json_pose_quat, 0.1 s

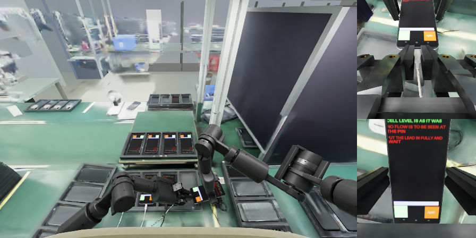R 449 -142 57, 5 -17 -98, -97 -25 -1, 73. L 425 -46 73, 18 -68 -71, -97 -25 -1, 9. Base. Camera 113 0 753, 80 0 -61, 0 -100 0
{"right": {"position": [0.449, -0.142, 0.057], "rotation": [0.053, 0.788, -0.609, 0.072], "gripper": 0.073}, "left": {"position": [0.425, -0.046, 0.073], "rotation": [0.230, 0.730, -0.567, 0.305], "gripper": 0.009}, "base": [0.000, 0.000, 0.000]}

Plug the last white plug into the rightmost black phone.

{"right": {"position": [0.450, -0.137, 0.058], "rotation": [0.046, 0.792, -0.604, 0.071], "gripper": 0.063}, "left": {"position": [0.424, -0.043, 0.073], "gripper": 0.020}}
